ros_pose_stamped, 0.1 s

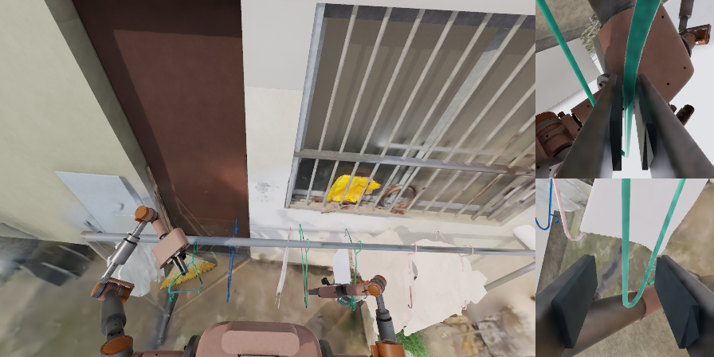R 320 -256 1345, 18 69 -70, 32 -71 -63, 38. L 301 299 1593, -76 -64 -13, 52 -71 48, 7. Camera -49 -1 2470, 71 -2 -71, 1 -100 4
right_pose: {position: {x: 0.3198, y: -0.2558, z: 1.3454}, orientation: {x: -0.913, y: -0.120, z: -0.144, w: 0.362}}
right_gripper: {position: 0.0375}
left_pose: {position: {x: 0.3010, y: 0.2992, z: 1.5933}, orientation: {x: 0.748, y: 0.075, z: -0.544, w: 0.372}}
left_gripper: {position: 0.0066}

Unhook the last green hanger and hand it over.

right_pose: {position: {x: 0.3212, y: -0.2484, z: 1.3381}, orientation: {x: -0.913, y: -0.118, z: -0.139, w: 0.364}}
right_gripper: {position: 0.0359}
left_pose: {position: {x: 0.3129, y: 0.2983, z: 1.5892}, orientation: {x: 0.776, y: 0.055, z: -0.503, w: 0.376}}
left_gripper: {position: 0.0000}
